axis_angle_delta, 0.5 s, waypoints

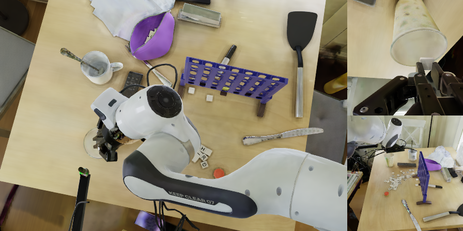R 293 445 155, -35 44 -83, -86 -50 9, 17. Camera 297 236 1051, 16 6 -99, 39 -92 1

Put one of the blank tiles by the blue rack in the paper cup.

position: -0.8 0.9 -4.5; rotation: -0.52 -0.04 -0.86 0.3; gripper: 0.0
